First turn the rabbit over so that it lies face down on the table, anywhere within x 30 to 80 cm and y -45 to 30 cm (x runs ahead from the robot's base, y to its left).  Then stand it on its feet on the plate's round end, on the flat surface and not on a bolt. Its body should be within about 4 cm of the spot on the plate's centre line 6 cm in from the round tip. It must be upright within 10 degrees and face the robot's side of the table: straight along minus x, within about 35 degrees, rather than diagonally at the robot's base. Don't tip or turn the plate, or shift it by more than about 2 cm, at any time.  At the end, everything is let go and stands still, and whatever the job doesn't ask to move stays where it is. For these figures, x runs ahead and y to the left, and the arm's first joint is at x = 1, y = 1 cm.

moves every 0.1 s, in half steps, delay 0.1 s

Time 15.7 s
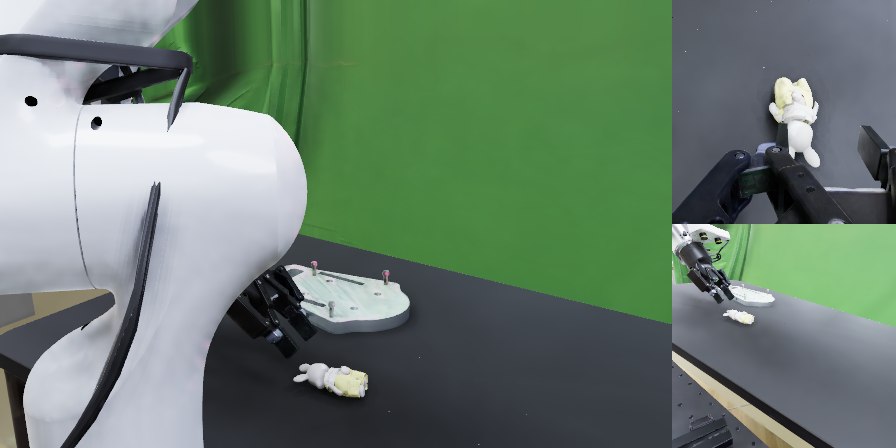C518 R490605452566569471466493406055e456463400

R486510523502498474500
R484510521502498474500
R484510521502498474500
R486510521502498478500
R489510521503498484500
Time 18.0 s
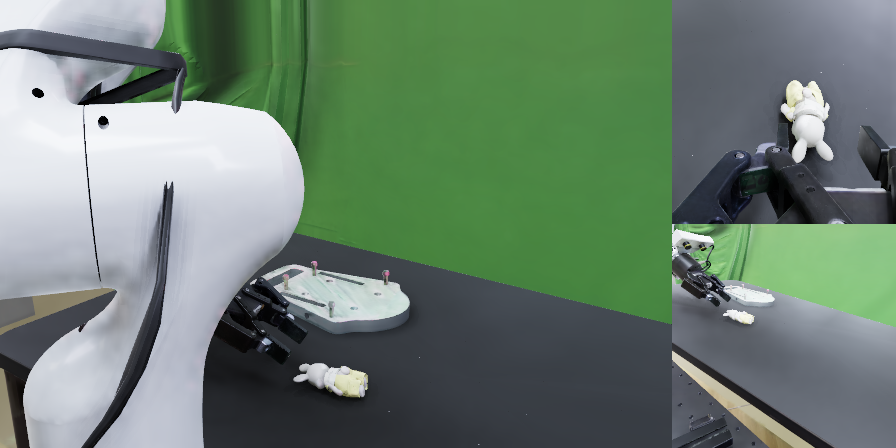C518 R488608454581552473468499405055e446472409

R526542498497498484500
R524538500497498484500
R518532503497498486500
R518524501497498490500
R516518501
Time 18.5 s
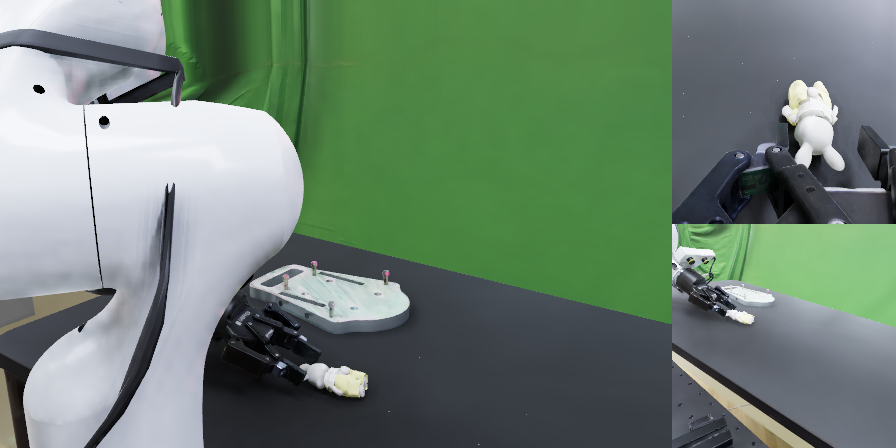C518 R493614453586544473470499405055e444479414

R518512499
R518510499
R518512497
R518514495
R514516495
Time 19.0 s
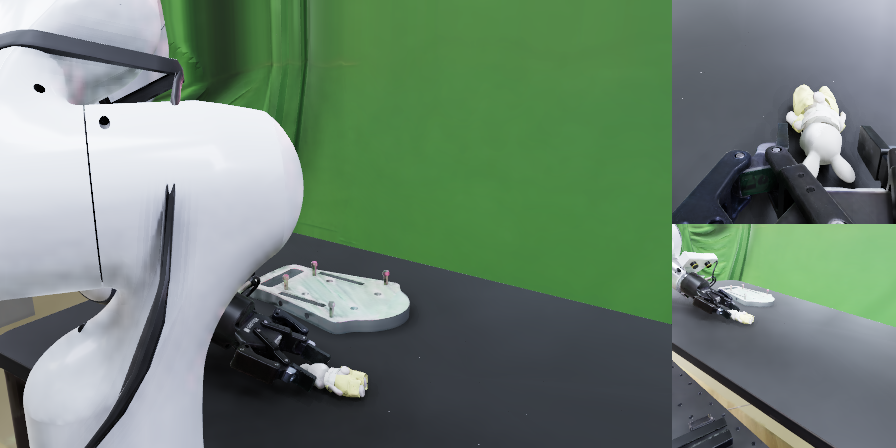C518 R496615453587541473471499404055e444481416

R508516495
R504516496
R502514498
R502514498
R502512498
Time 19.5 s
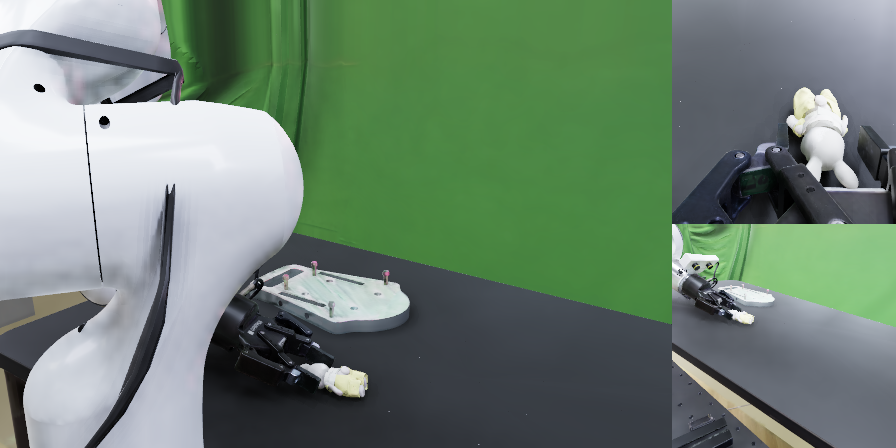C518 R497616452588540473471500404055e444482416

R502510498
R502506498
hold
hold
hold
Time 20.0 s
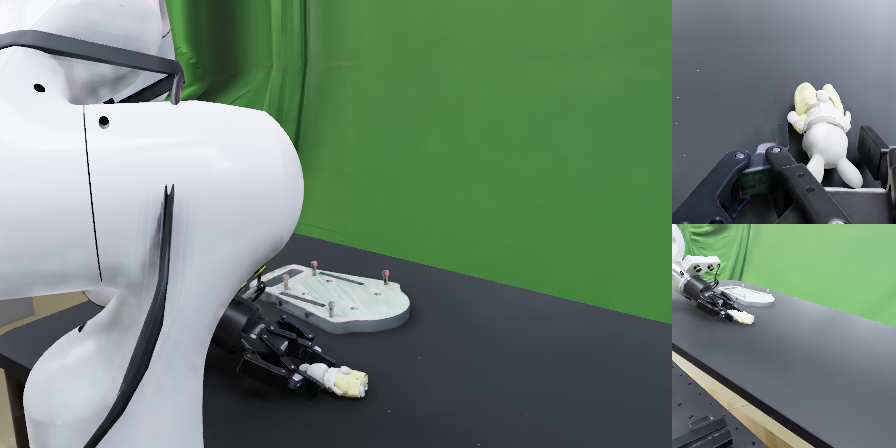C518 R498617452587542473471500404055e444482417

hold
hold
hold
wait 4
R502498498500500500460
R500496498500500500460
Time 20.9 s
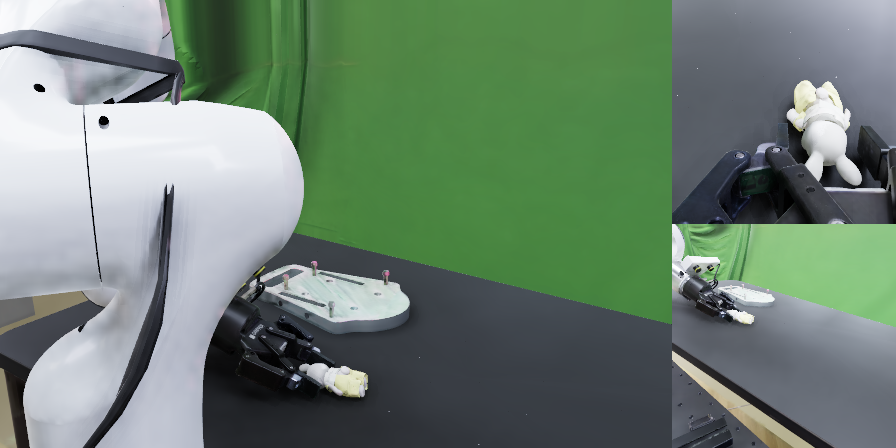C518 R497617452587542473471500404053e444482417

R500496498500500500460
R500496500500500500460
R500496500500500500465
R500496500500500500465
R500496500500500500465
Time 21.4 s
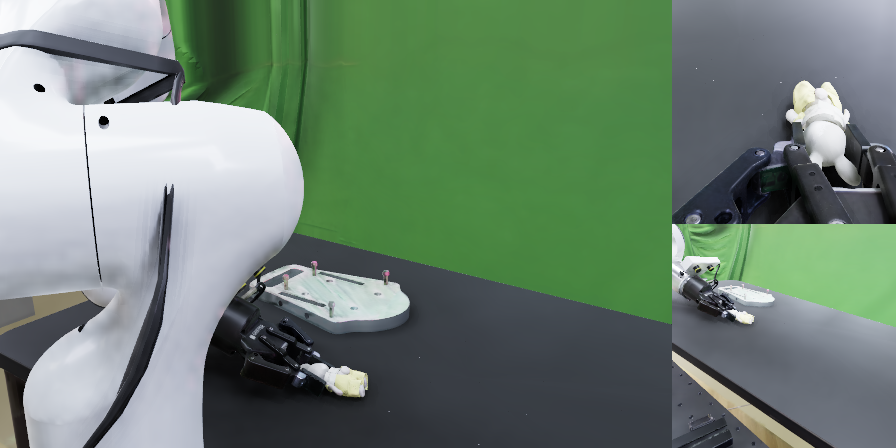C518 R498617452587542473471500404035e444482416

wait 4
R500490500500500502490
R500480500498498504490
R502458506497494510490
R503440510495492516490
R506430522492486529490
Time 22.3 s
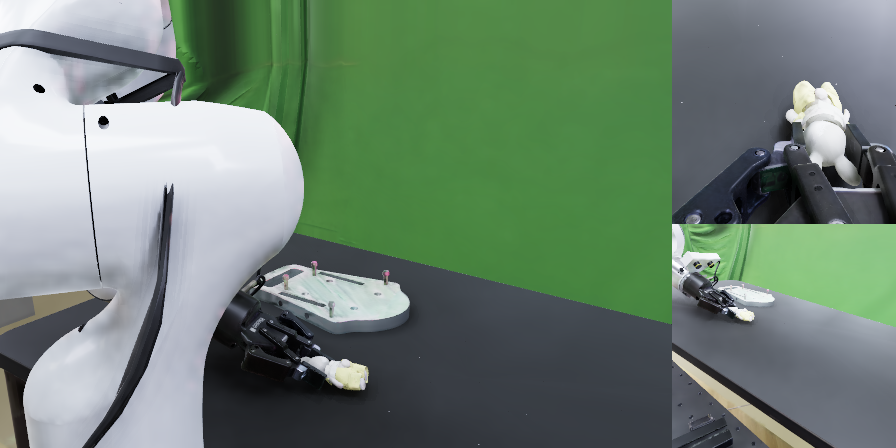C518 R498614453586543474472499404035e446479414

R508430531491480537490
R511432541489476545490
R513434545487474547490
R514436549488474549490
R512440551488472549490
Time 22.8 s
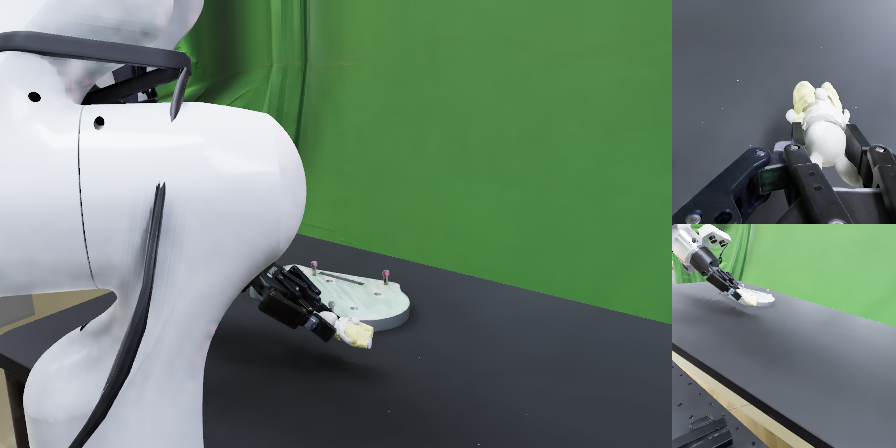C518 R500601461578560481484489402035e455465403

R508446552488472549490
R504454552486472551490
R502470556486472551490
R505482562486472551490
R507494572488472551490
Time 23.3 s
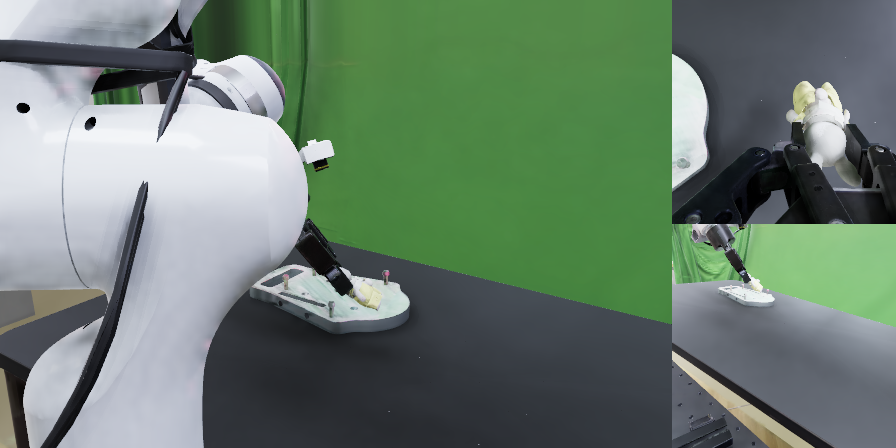C518 R504591470559580488506481402035e464457393

R508500582488472551490
R510504587488472549490
R511508591488472549490
R511516595490470549490
R511520597488470551490
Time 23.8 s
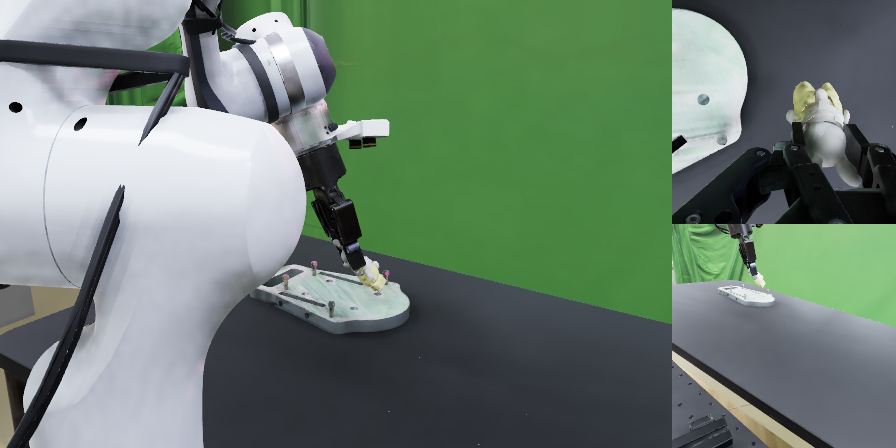C518 R507587483532594489530479407035e471458394

R511522597488470551490
R511522597486472551490
R509522600486472551490
R507522602486470553490
R505532598488470555490
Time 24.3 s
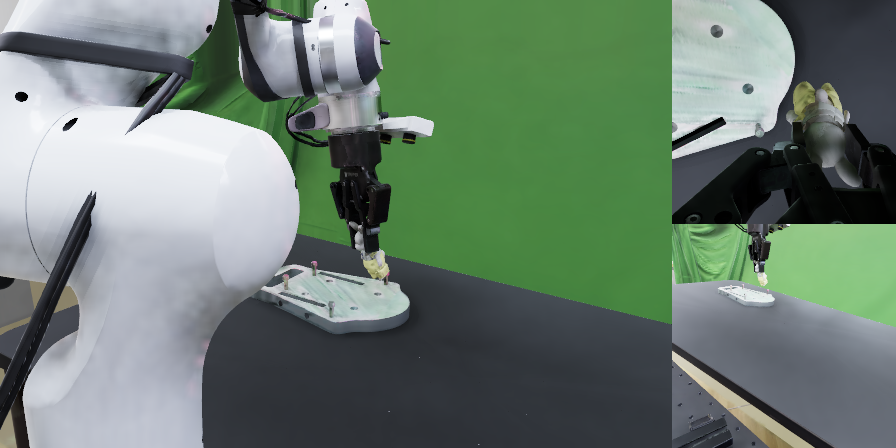C518 R511586494509599486549483414035e480465401

R503544594488470555490
R500562580490472553490
R497574570492476549490
R492572557493482541490
R489568547496486532490
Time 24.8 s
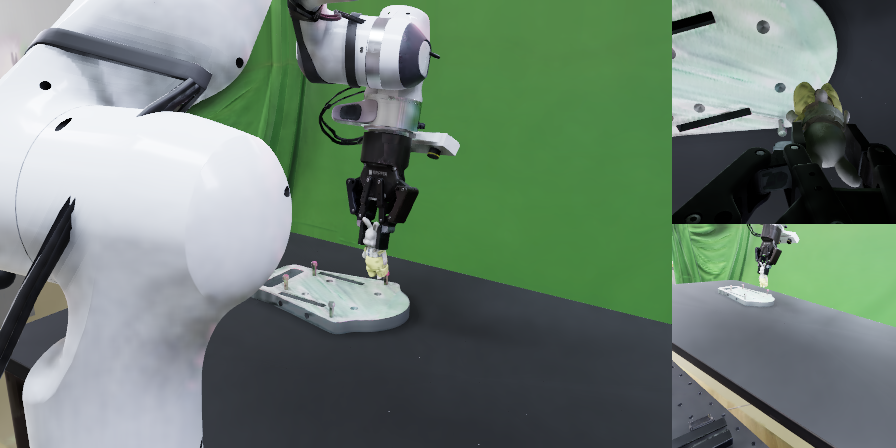C518 R514590504485596478565492424035e491480412

R485560539498490524490e539596539
R482552531499492520490e532582530
R486544525499494516490
R491542519499494512490
R493542515499494508490
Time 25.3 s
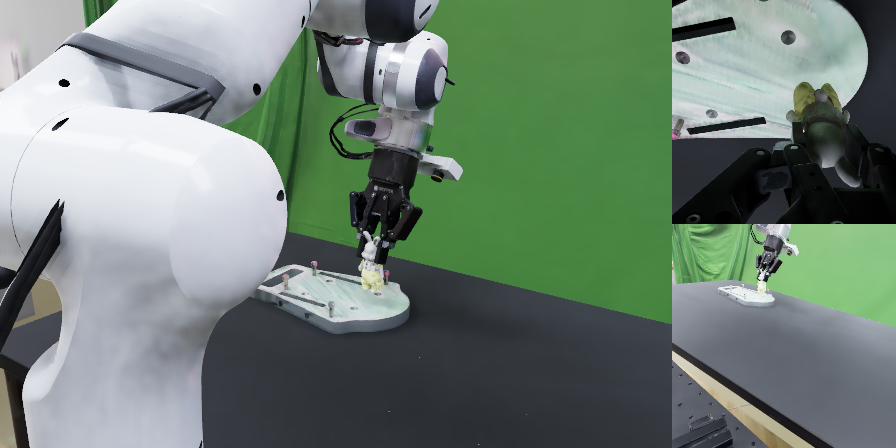C518 R514596508476594476568498427035e496491416

R491544511498494506490
R491540509498494506490e517542511
R491538509498496506490e519540509
R491536509498498506490
R492534507498500506490
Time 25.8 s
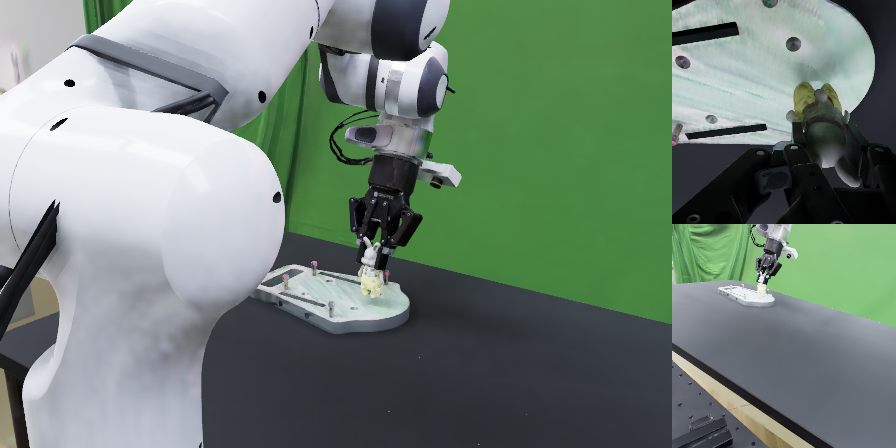C518 R514599508476594475570499428035e498494417

R492532507
R490528507
R488528507
R488528507
R490528507
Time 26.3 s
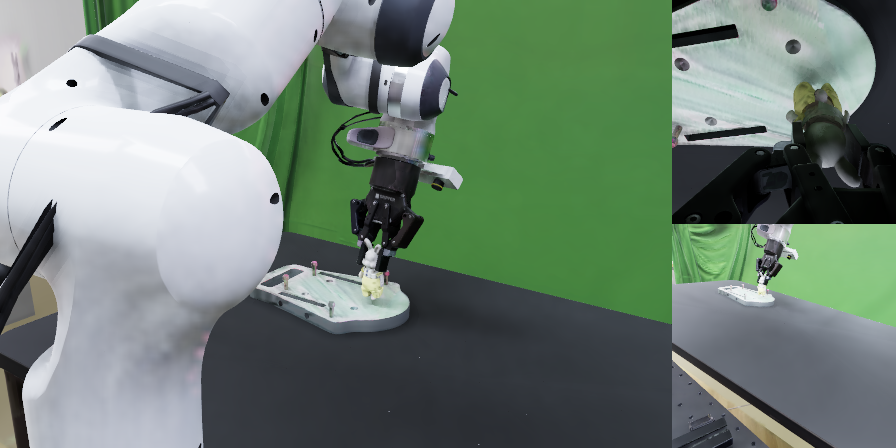C518 R514600508475594475570499428035e499495417

R492524505
R494518504
R496508504
R496500504
R496500504
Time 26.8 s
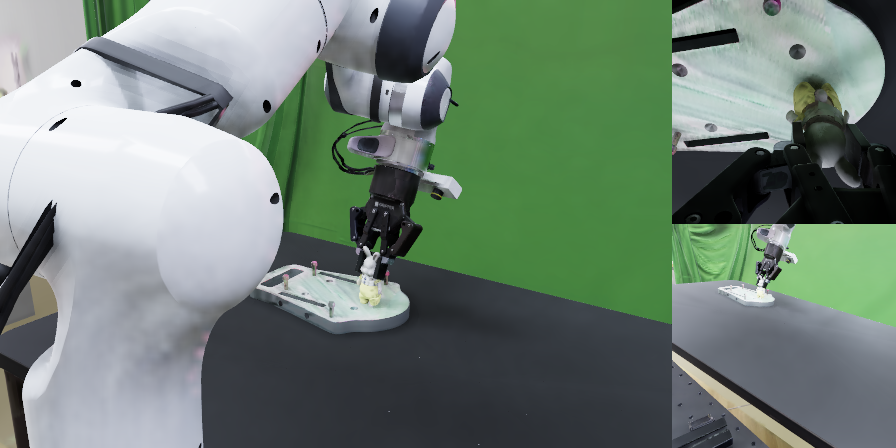C518 R513603509474593474569500428035e500499418

R496500502
hold
hold
hold
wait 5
R500500498500500500529
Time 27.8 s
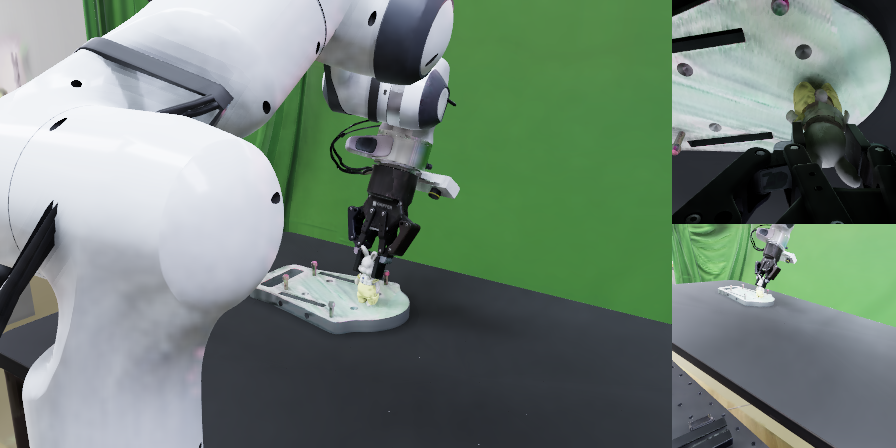C518 R512603510474593475570500428035e499499418

R500500500500500500529
R500498500500500500529
R498496500500500500521
R498482506500500502512
R503466510e512502495
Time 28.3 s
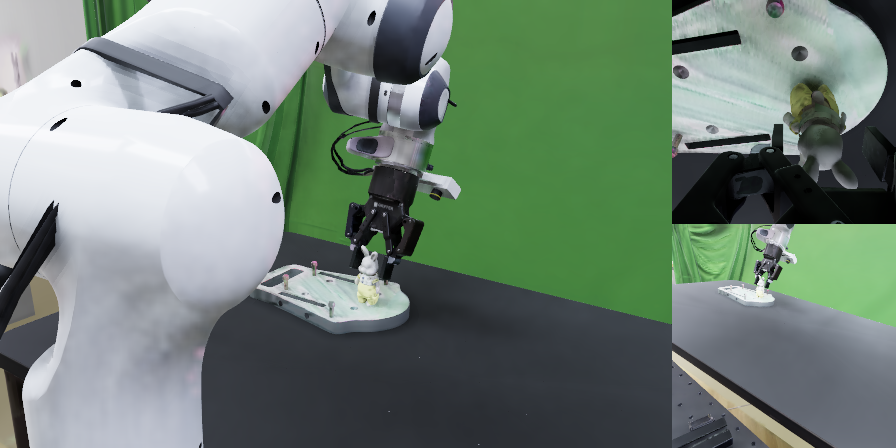C518 R513603509474593474569499428062e499499418

R509440515e512504495
R515418519
R524408522
R528406522
R523434516
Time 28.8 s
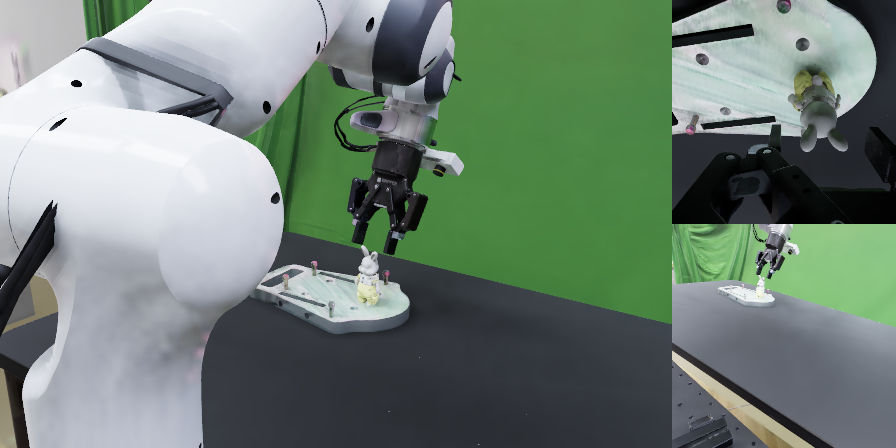C518 R514592512473593475570501428064e499499418

R515466511
R509494507
R504506504
R504506502
R504502502
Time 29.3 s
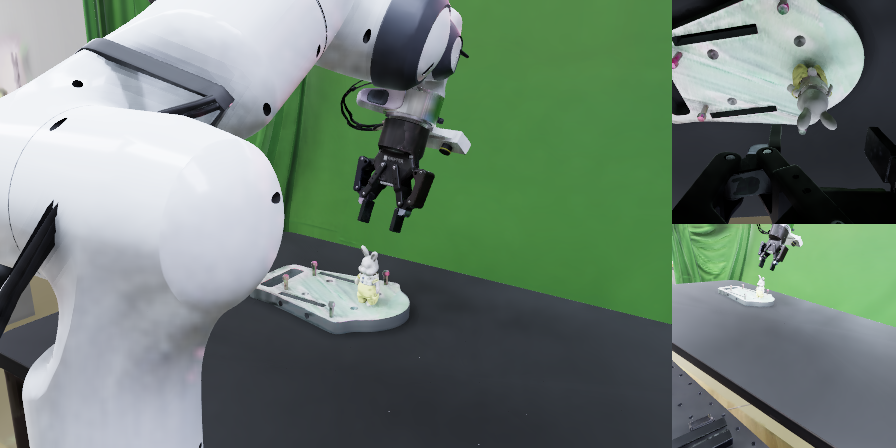C518 R516586514473593475570501428064e499500419

R504498502
R502498502
hold
hold
hold
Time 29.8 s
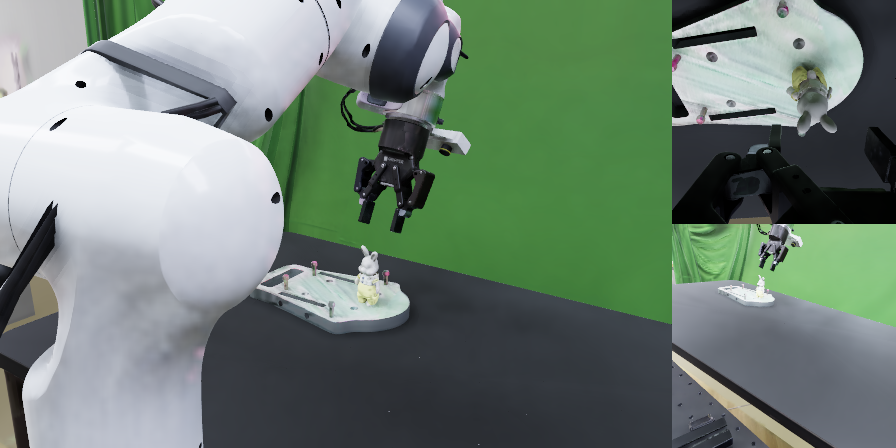C518 R517586514474593474570500428064e499502420

hold
hold
hold
hold
hold
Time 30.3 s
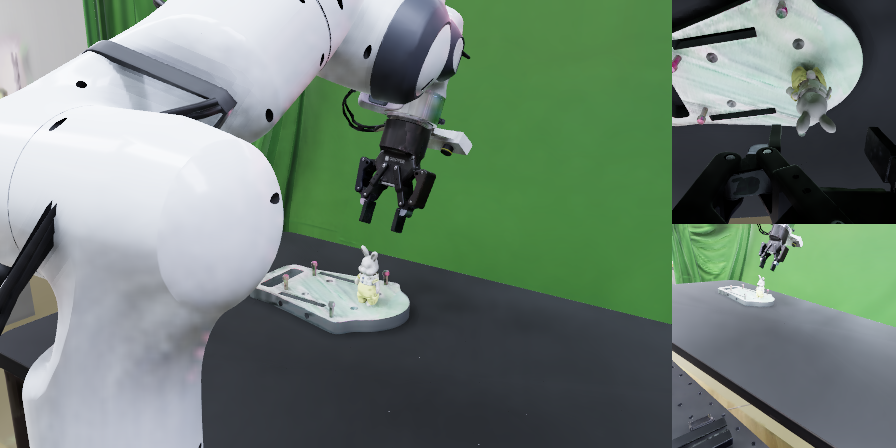C518 R517586514473593475569500428064e500503419

hold
hold
hold
hold
hold
